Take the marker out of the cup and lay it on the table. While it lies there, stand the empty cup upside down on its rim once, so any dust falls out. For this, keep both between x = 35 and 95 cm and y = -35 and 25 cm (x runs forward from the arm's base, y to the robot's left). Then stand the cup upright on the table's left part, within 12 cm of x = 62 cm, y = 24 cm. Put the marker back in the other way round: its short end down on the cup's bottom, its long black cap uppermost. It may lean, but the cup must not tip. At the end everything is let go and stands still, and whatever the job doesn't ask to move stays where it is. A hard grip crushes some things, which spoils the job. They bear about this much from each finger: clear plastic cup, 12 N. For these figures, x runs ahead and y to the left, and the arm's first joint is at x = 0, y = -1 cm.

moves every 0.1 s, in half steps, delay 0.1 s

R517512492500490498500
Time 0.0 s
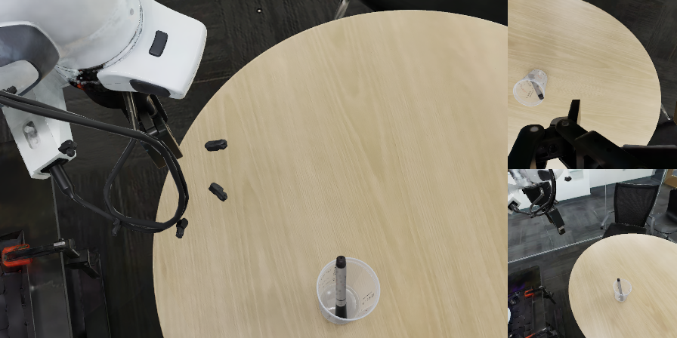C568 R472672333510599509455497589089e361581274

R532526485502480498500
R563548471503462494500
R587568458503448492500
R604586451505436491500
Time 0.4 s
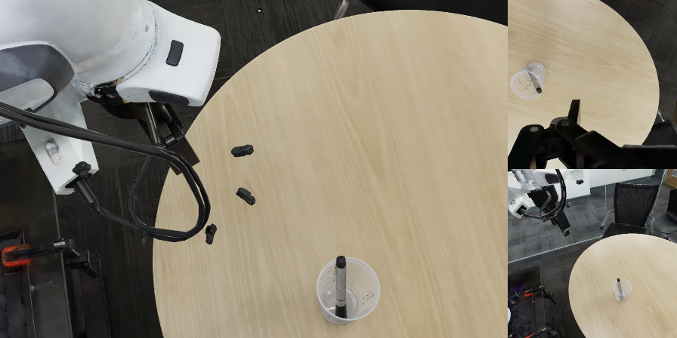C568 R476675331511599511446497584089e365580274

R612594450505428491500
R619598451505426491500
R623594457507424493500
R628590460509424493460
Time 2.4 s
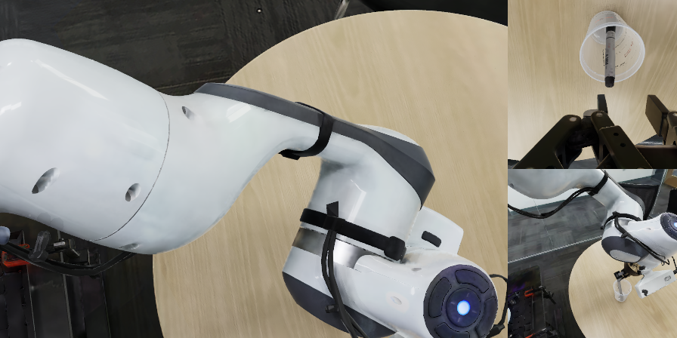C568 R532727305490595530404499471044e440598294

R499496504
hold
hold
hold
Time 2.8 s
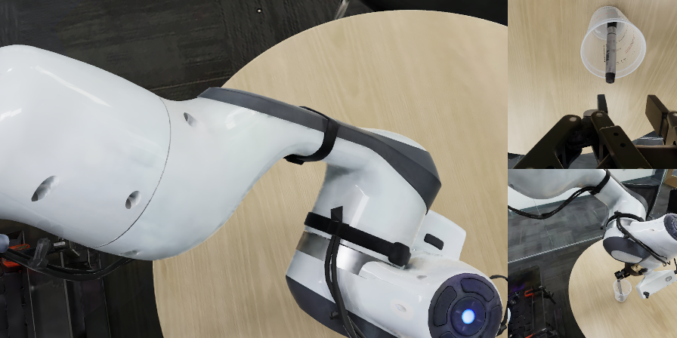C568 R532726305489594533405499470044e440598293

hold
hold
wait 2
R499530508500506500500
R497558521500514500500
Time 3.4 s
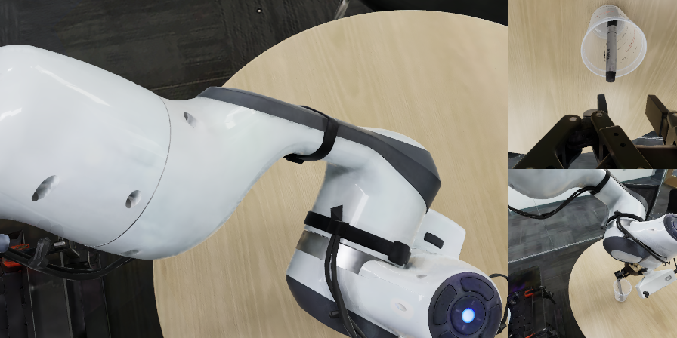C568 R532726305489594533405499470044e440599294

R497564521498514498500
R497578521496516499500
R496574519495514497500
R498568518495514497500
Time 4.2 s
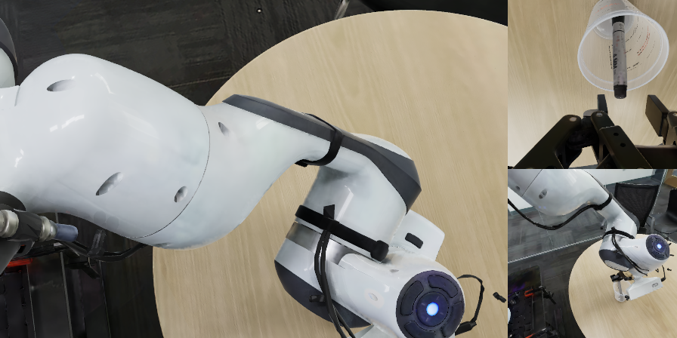C568 R531742312491593535402499478044e446605297

R500528502495506497500
R500526502495506497500
R502524502495504497500
R502524500495504497500
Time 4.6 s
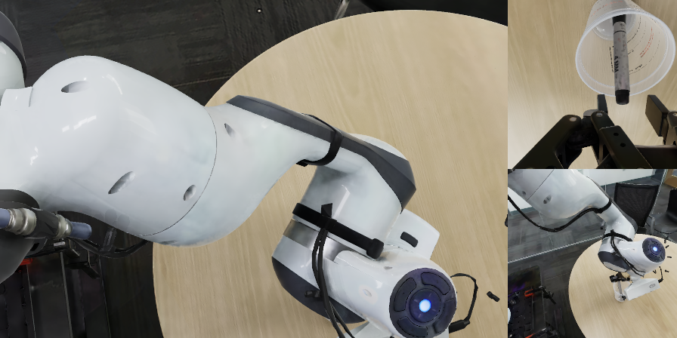C568 R530746313491593535402499479044e447606297

R504524501495504497500
R506520499495504497500
R506514497495504497500
R507508495497504496500
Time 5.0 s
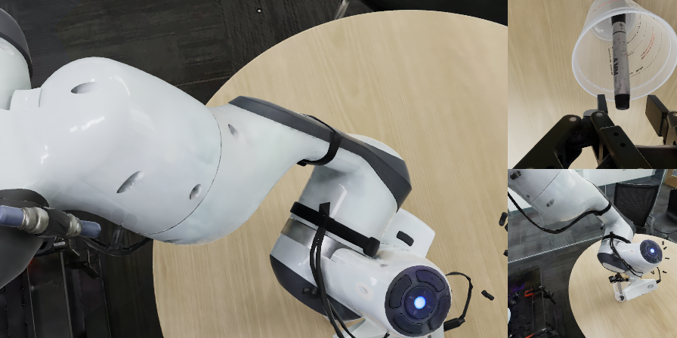C568 R530748314491593535402498479044e448607298

R509506495497504496500
R509504495497504496500
R509504495497504496500
R508504497
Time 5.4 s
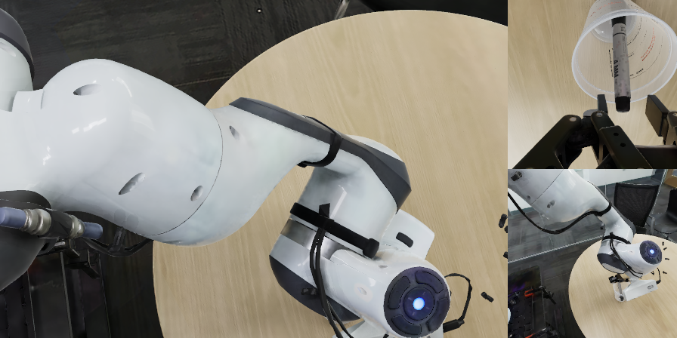C568 R530748314492593535402499480044e448608298

R504504499
hold
hold
hold
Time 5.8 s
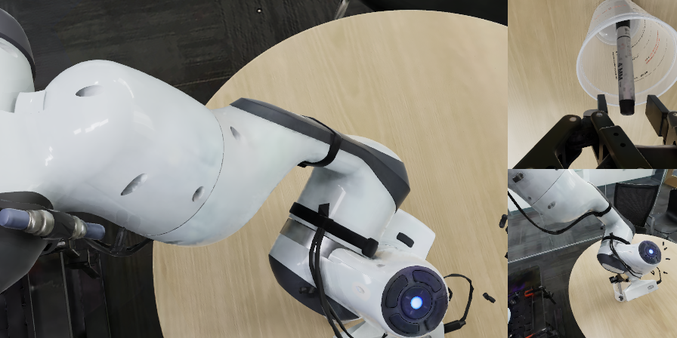C568 R531749314493594534402500480044e448608298

hold
hold
R498498498498500500460
R498498498498500500460
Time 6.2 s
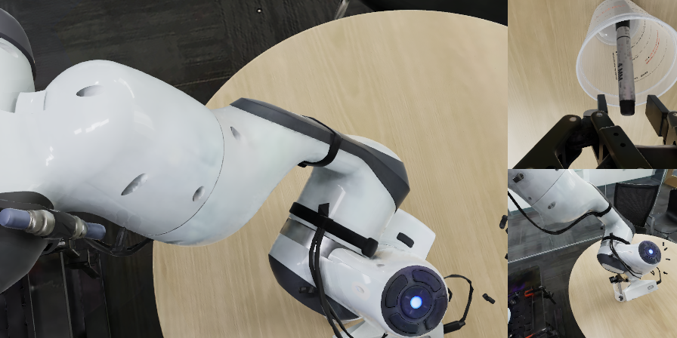C568 R531749314493594534402500481042e448608298

R498498498498498500460
R498498500500498500470
R498498500500498500480
R498498500500498500487
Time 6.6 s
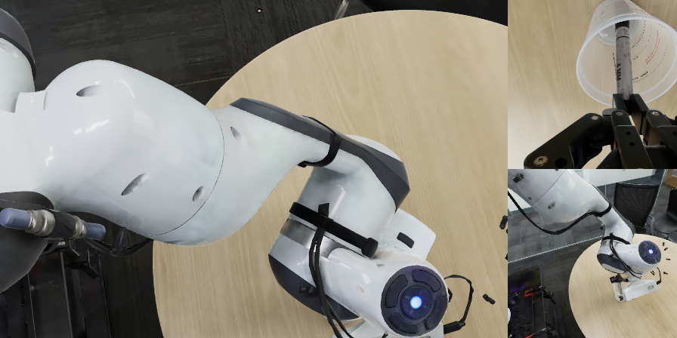C568 R531749314493594534402500481014e448608298

R498498498500498500487
R498498498500498500487
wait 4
R497478505
R495456509
R494420517
R489392524
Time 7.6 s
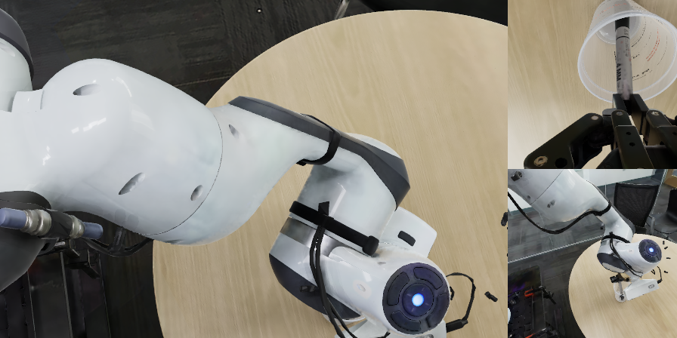C568 R532747314494594533402501480014e447607298

R482372531
R476364530
R472364528499504504490
R469368524497504505490
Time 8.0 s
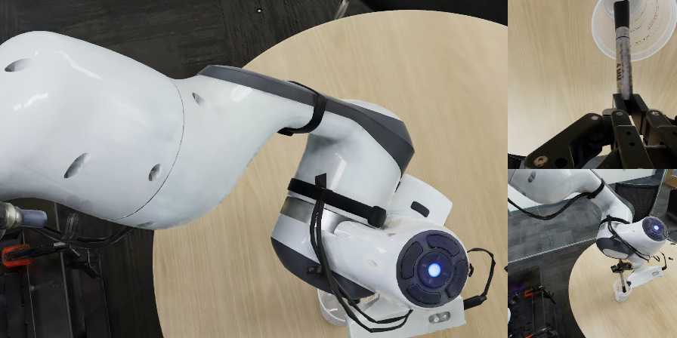C568 R533731318495594534402502479014e440599296

R452386521488498504490
R436402519480494501490
R417442511467488498490
R404474507461484495490
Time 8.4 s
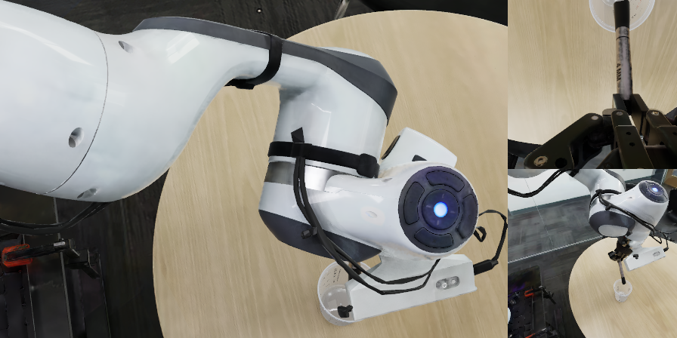C568 R529715321495596527403502476014e430591296

R400498504456482490490
R403512499456480486490
R407526497457480482490
R409532496459480479490
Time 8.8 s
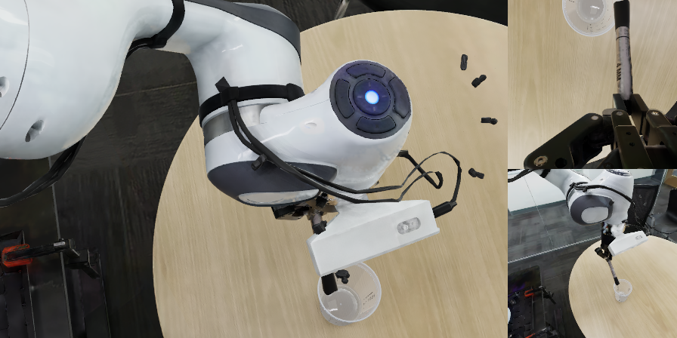C568 R517714322497600503407498464014e421586297

R412544494463482479490
R417554495465482479490
R435544497475488483490
R443550496477490483490
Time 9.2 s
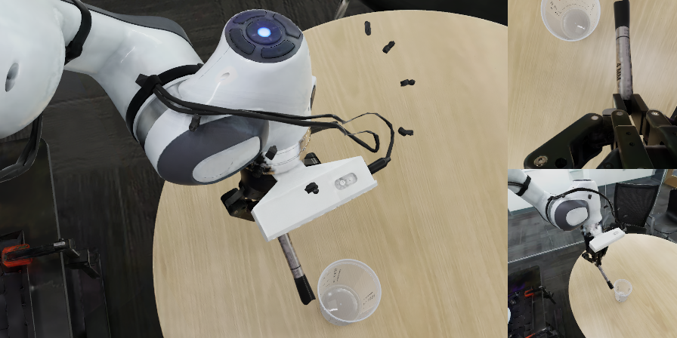C568 R506720322506598484412498453014e415584298

R449554495479490481490
R455556494479490481490
R453570498479490483490
R458580500479492483490
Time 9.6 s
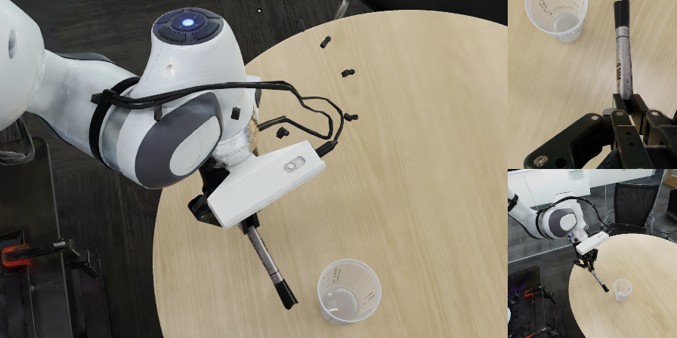C568 R496729322518594471417499445014e414584301

R462586499477492483490
R478566499484496486490
R482566498486496486490
R484568498483494482490
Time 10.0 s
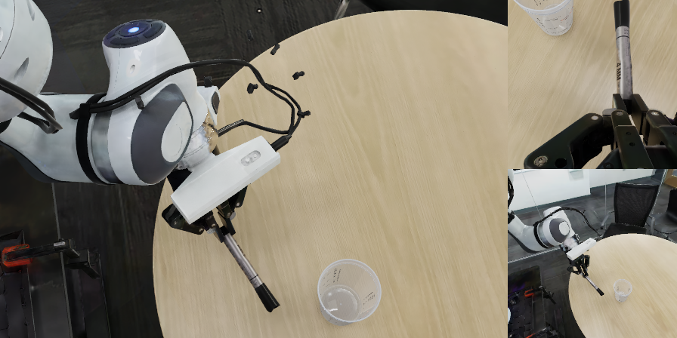C568 R488740322526589463420498440014e417588309

R479578497481492480490
R484564498486494484490
R484570498486494484490
R490574497483494480490
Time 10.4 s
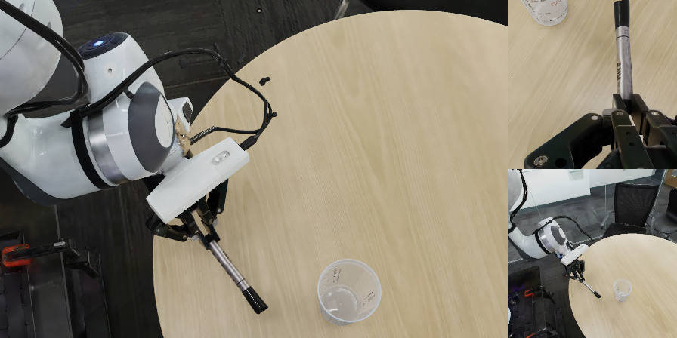C568 R482750322533584458424498435014e419593319

R494576499483494478490
R500582502485494480490
R510578501487496482490
R518568502490496483490
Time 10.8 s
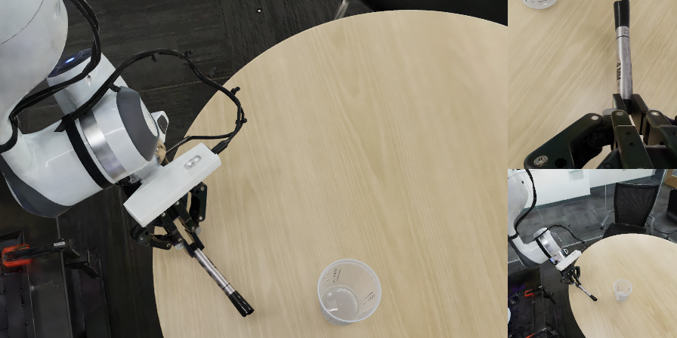C568 R476761321540579454427498432014e419601331

R525548503492498487490
R527540504496500488490
R527534506499502490490
R525530507501502492490
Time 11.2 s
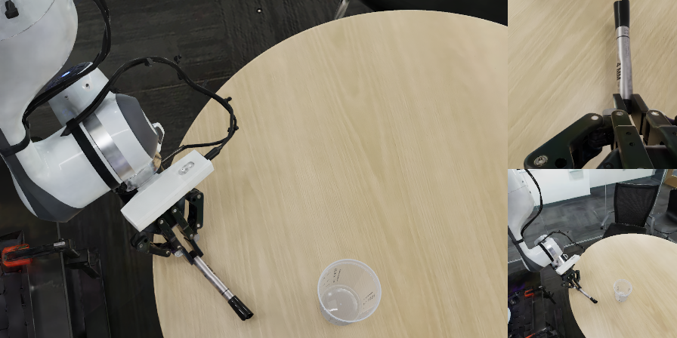C568 R476768321543576452428497431014e419609339

R521530507501502494490
R519528507501502494490
R519528505501502494490
R519526505501502494490
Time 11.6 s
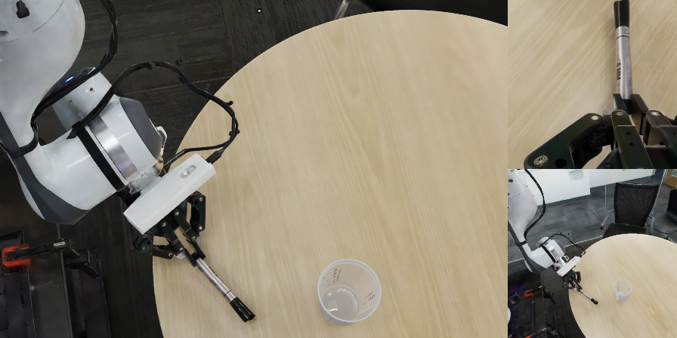C568 R476772321543576452428497431014e420612341

R519526505501502494490
R519520505501502494490
R519516505501502494490
R519510505501502494490
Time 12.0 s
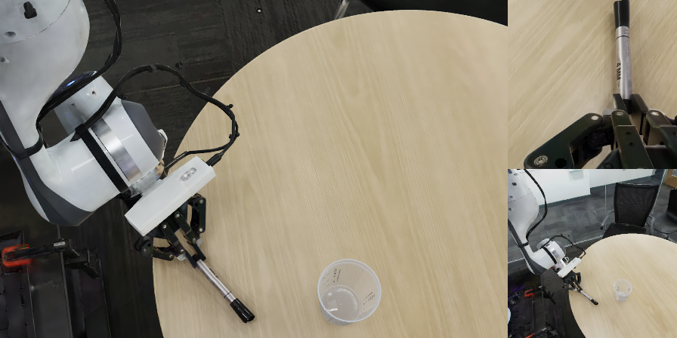C568 R476774321544576452428497431014e421615343

R519508505501502494490
R519506505501502494490
R519504504501502494490
R516504502
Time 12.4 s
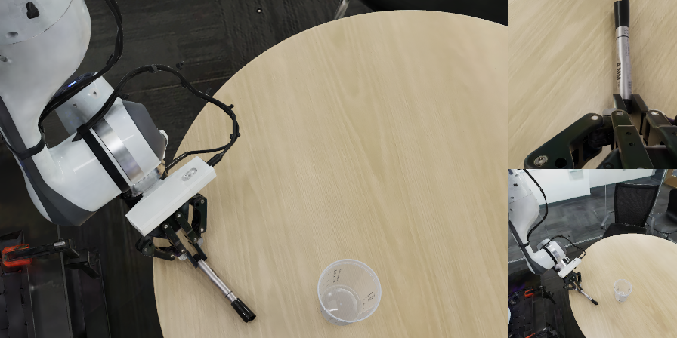C568 R477775321544576452428498431014e421616343

R512502500
R510500497
R506498497
R503496495
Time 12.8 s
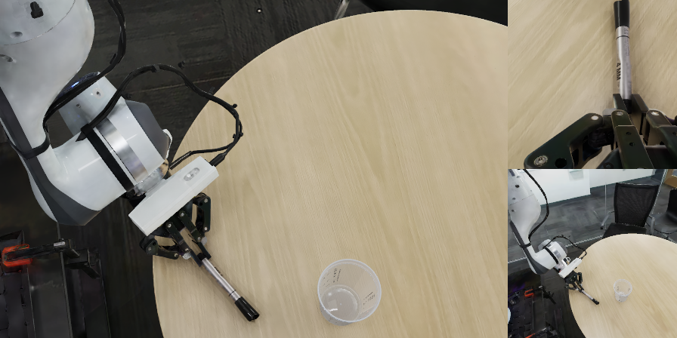C568 R479776322545575452427500432014e421617344

R502496498
R500496498
R500496500
hold
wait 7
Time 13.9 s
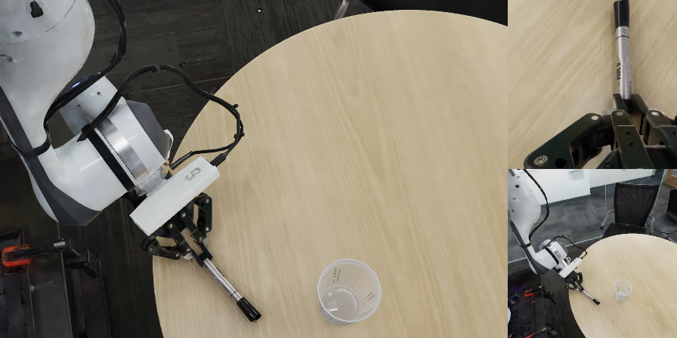C568 R479776322545575452427500431014e421617344

R498498498500500500523
R498498498500500500523
R498498498500500500523
R498498498500500500513
